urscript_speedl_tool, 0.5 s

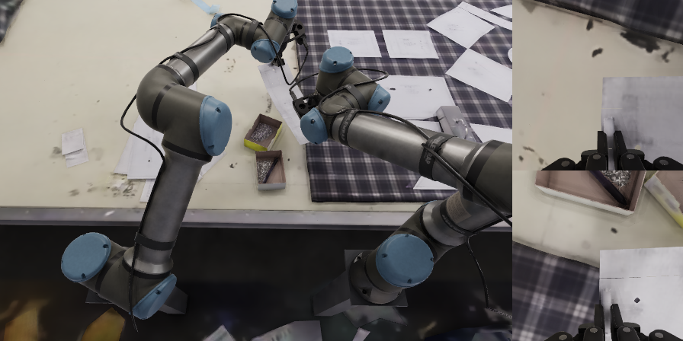R 207 801 598, 0 100 0, -34 0 94, 8. L 76 800 957, -2 94 34, 35 33 -88, 8. Camera 925, 1 86 50, 100 -1 0

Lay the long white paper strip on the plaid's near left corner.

speedl(in_tool([-0.001, -0.035, 0.000, 0.00, 0.00, 0.09]), a=5) # right
rq_move(254) # right
speedl(in_tool([0.035, 0.034, -0.008, 0.00, 0.01, 0.08]), a=5) # left
rq_move(255) # left
